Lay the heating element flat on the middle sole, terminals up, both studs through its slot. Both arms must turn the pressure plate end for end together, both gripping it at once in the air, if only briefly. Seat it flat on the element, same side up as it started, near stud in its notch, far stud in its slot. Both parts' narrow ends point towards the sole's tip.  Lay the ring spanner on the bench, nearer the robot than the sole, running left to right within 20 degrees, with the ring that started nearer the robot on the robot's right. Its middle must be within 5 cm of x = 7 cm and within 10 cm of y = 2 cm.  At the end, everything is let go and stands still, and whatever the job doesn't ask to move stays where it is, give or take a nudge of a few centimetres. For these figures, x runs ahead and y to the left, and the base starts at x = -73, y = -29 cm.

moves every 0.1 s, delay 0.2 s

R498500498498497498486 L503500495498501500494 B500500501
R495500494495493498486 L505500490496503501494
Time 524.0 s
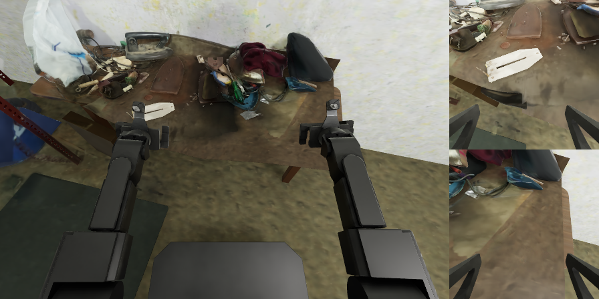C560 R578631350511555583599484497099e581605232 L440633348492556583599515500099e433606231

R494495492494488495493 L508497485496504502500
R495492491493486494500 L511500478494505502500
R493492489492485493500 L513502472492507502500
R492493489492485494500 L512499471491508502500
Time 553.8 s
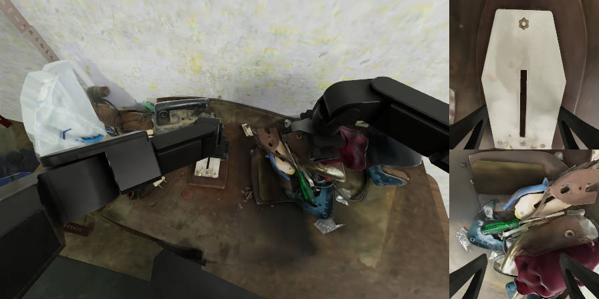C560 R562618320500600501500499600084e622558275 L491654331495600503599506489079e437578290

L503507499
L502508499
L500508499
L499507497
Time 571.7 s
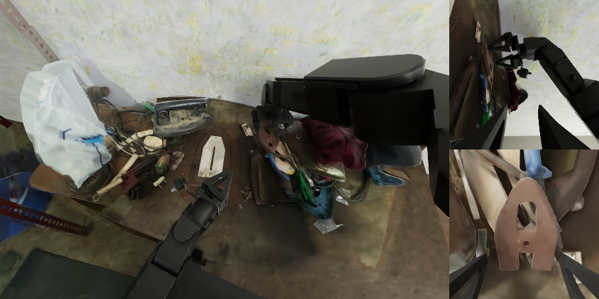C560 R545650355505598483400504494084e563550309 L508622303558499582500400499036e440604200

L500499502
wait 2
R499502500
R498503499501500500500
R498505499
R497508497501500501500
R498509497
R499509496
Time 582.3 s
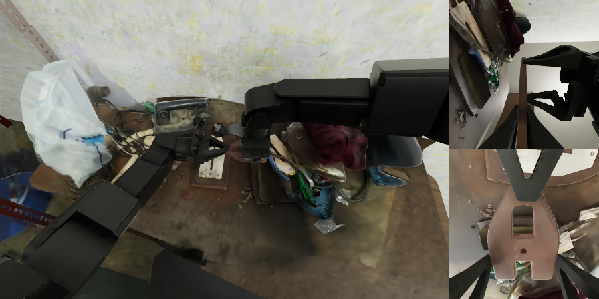C560 R525624321507600500503500600073e592545304 L508624322600500495500400497009e428597259

R501502499
R501502499
hold
hold
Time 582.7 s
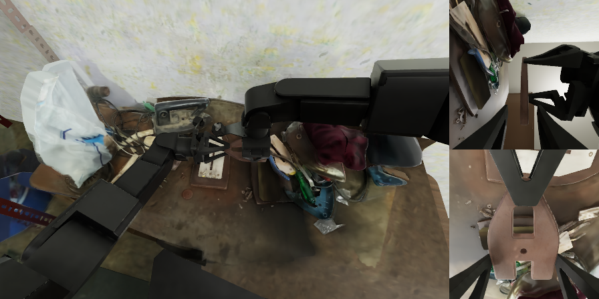C560 R525623321507600500504500600073e592545304 L508624322600500495500400497034e428597259

L493500500
L485500500
R497502501500505500500 L473499500500498500500
R494504502500509500500e491494506 L462500498500496501500
R489506502500511500500e486496507 L455499492500492501500
R489508503501512497500 L458499485499490501500
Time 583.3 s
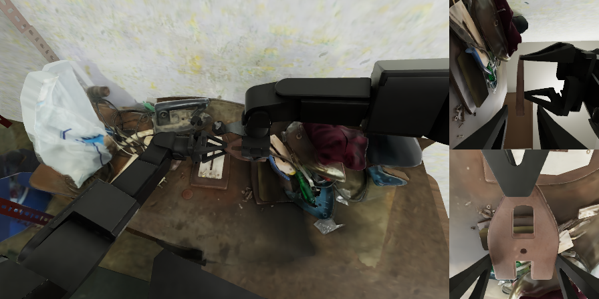C560 R524623321506600499509500600073e592545304 L504622322600498495498400497034e426597257

R487505504501510500500 L471497484499493501500
R487507503500509500500 L472494484500492501500
R488509503500513500500e484502505 L468490485501489500500
R487508504500512500500e483498507 L469494482500491501500
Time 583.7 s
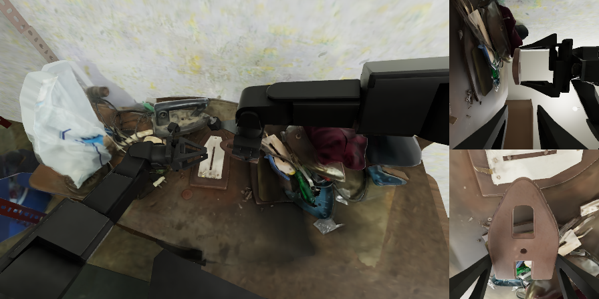C560 R521625322506600499523499597073e588545305 L492622318600499505499400498034e417596248

R490507505501509498500 L469495482499491501500
R489506508501513498500 L468490484500489500500e488497458
R490506506501512499500 L469493483500491501500e492498460
R486507503501511500500 L470495483499491501500
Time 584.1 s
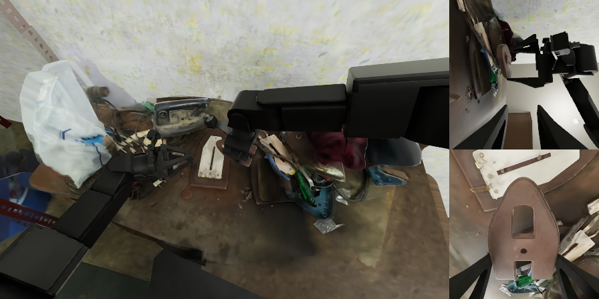C560 R517628323506600497543500590073e583547306 L481618313598498521499400498034e409594233

R485509502500514500500e481504503 L468491484500490501500
R486507503500511500500e482500505 L469493485500491502500
R488507506502510499500 L475495486499493502500e497495469
R487508509502516499500 L477493488500493500500e502498470
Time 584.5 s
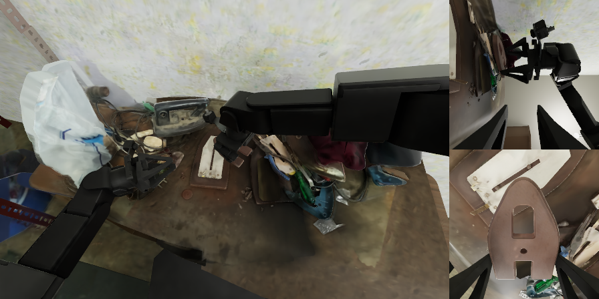C560 R512631323504600495560502580073e579550307 L470616307594498535499400499034e406593219

R483510507500519500500 L485495492501495500500
R480511503499518500500 L497500495
R480511503500518500500e475510499
R482510506501518500500e476509499 Le509506495
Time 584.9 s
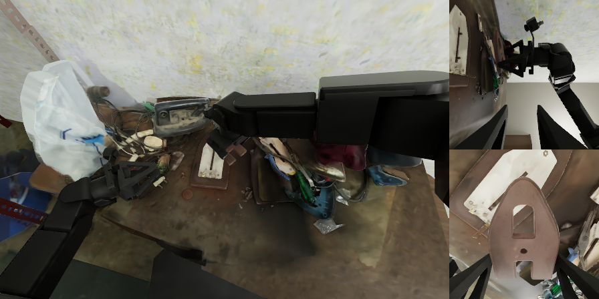C560 R509632326504600496575499566073e574553307 L462614303591500542500400499034e404591210

R484508508502517499500 Le511507494
R483509507501519500500
R481510504500519500500 L498502498
R481511503500518500500 L498503497
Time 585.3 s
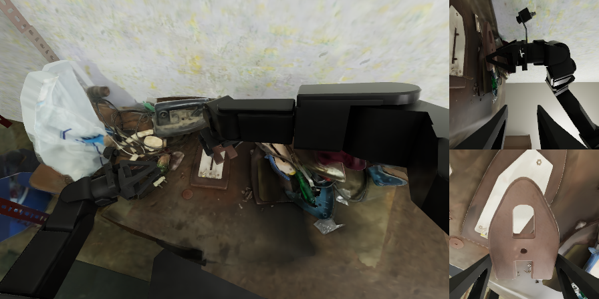C560 R502636328503600496592499540073e565558305 L463613303591499542499400498034e407592209

R482511504500517500500 L498502498
R485513504500518500500 L499501499e509505495
R489516502500516500500 Le510506496
R491516499499512500500 L502499502
